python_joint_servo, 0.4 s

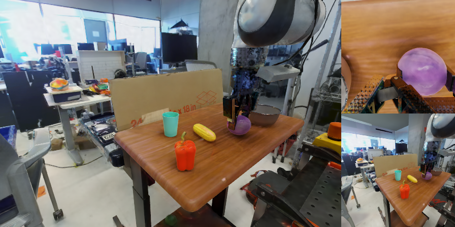R joints 10 19 -10 -135 6 154 -5, 509 -6 32, 0 0 -100, 0 100 0, 57. Camera 243 435 238, 77 -55 -34, -58 -81 0
arm.servo_j([0.176, 0.335, -0.175, -2.364, 0.111, 2.693, -0.092])
arm.gripper.move(0.057)

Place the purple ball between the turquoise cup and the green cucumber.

arm.servo_j([0.159, 0.467, -0.176, -2.027, 0.110, 2.476, -0.088])
arm.gripper.move(0.017)
